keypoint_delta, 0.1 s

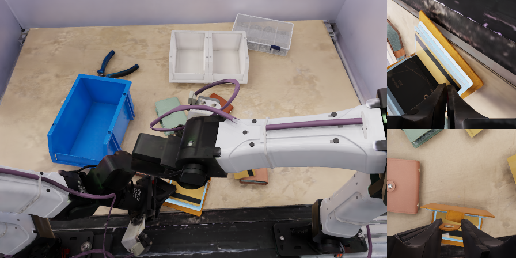R -9 577 275, 1 76 65, 98 12 -15, 22. L -56 676 239, 75 66 3, -66 75 -5, 0. Camera 702, 0 85 53, 100 0 0

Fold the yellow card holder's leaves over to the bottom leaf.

R494504498522508493502502494 L501499500496503504496504505
